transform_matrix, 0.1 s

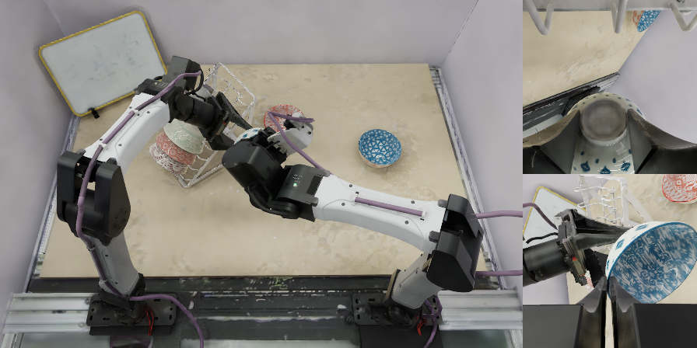R 294 42 269, 94 8 -34, -19 -70 -69, 2. L 354 49 204, 12 -73 -67, 48 -54 68, 48. Camera -165 15 963, 48 -1 -87, 0 -100 1
right matrix: 0.290 -0.195 0.937 0.294 -0.713 -0.697 0.076 0.042 0.638 -0.690 -0.342 0.269; gripper: 0.002
left matrix: 0.866 0.485 0.121 0.354 0.407 -0.544 -0.734 0.049 -0.290 0.685 -0.668 0.204; gripper: 0.048

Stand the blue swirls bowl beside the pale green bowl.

right gripper: 0.000
left matrix: 0.869 0.481 0.115 0.352 0.400 -0.548 -0.735 0.047 -0.291 0.685 -0.668 0.204; gripper: 0.005
